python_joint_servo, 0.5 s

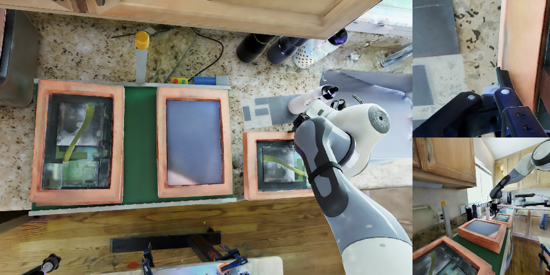R joints -40 25 11 -104 -1 129 -119, 563 -312 101, 2 4 -100, -100 1 -2, 25. Camera 452 199 934, 13 -25 -96, -4 -97 24
arm.servo_j([-0.691, 0.435, 0.187, -1.822, -0.014, 2.247, -2.078])
arm.gripper.move(0.025)

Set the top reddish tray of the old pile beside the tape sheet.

arm.servo_j([-0.663, 0.491, 0.162, -1.852, -0.080, 2.328, -2.044])
arm.gripper.move(0.000)
